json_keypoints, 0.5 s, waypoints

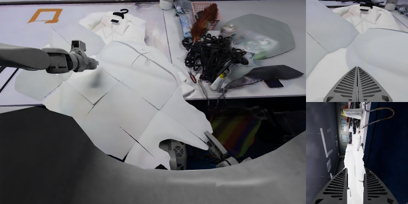R 39 -219 70, 89 43 -14, -12 -6 -99, 47. L 475 376 115, 71 1 -70, 1 -100 0, 0. Base. Head 0 60. Camera -110 26 653, 50 1 -87, 0 -100 -1
{"right": {"points": [-67.6, -270.4, 86.4, 43.4, -216.5, 103.3, 35.5, -220.9, 37.0]}, "left": {"points": [389.9, 374.8, 198.7, 475.6, 365.9, 114.6, 475.4, 385.9, 114.6]}, "base": [0.0, 0.0, 0.000], "head": [0.000, 1.043]}

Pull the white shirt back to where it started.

{"right": {"points": [-66.1, -268.5, 98.4, 44.5, -215.1, 110.9, 37.3, -218.5, 53.0]}, "left": {"points": [388.9, 374.6, 197.2, 473.8, 365.8, 112.3, 473.6, 385.8, 112.4]}, "base": [0.1, 0.0, 0.000], "head": [0.000, 1.041]}
